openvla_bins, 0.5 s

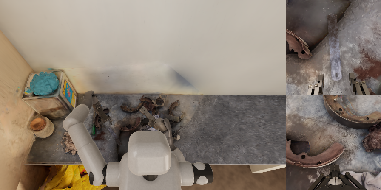R -7 206 1263, -50 2 87, 69 -60 41, 0. L -274 238 1243, 33 83 45, -80 50 -33, 48. Camera 1244, 1 -56 -83

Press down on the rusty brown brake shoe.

114 129 151 128 126 125 0 145 170 151 129 128 127 156
